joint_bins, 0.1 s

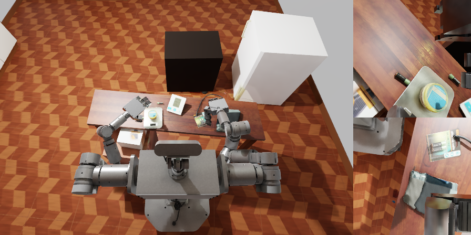R joints -73 113 -147 143 125 114 -4, 395 -231 219, -25 0 -97, -85 47 22, 123, tips -60 -29 152, -101 -167 146, -78 -189 142, -6 -90 64. L joints -87 -89 -112 128 -68 -69 -109, 462 242 165, 9 11 -99, 96 -26 6, 90, tips -59 64 140, -79 165 130, -58 193 129, -11 105 32. Camera -151 7 1247, 46 -1 -89, -1 -100 0

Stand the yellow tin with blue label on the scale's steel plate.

128 128 128 128 128 128 128 255 128 128 128 128 128 128 128 128 128 128 128 128 128 129 127 129 127 127 127 183 128 128 128 128 128 128 128 128 128 128 128 128
